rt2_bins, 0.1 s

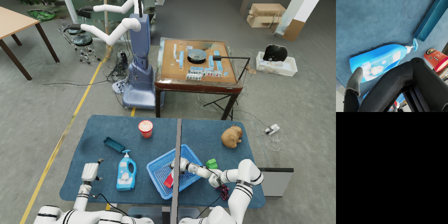R 346 -65 111, -12 13 -98, 49 87 5, 52, tips 1 86 131, -12 130 157, -15 76 85, -31 80 76, -49 80 72. L 322 414 172, 42 -37 -82, 89 1 45, 96, tips 7 64 141, 20 153 141, 24 82 98, 35 81 74, 51 81 66. Camera -63 19 1266, 62 -1 -79, 1 -100 3

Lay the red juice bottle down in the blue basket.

0 125 126 125 129 139 119 238 128 128 128 128 128 128 128 128 128 128 128 128 128 128 128 128 128 128 128 128 128 0 128 128 128 128 128 128 128 128 128 128 128 128 128 128 128
